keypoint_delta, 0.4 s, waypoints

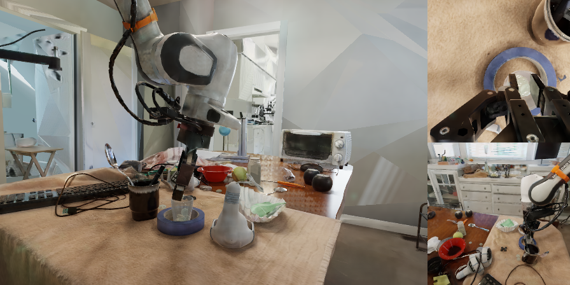R -75 165 519, -26 97 -3, -11 0 99, 17. Camera 244, 0 9 100, 100 -3 0

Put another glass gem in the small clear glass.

R503497503498500516501500481
